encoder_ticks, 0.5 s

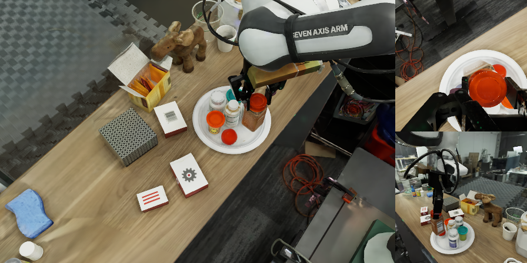R joints -12 2 4 -129 5 118 21, 468 -43 178, -19 12 -97, 54 84 0, 45. Camera 281 404 898, 30 -36 -88, -77 -64 0
1912,2070,2097,586,2103,3390,2290,45

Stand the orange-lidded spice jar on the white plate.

1913,2142,2097,570,2096,3490,2289,4
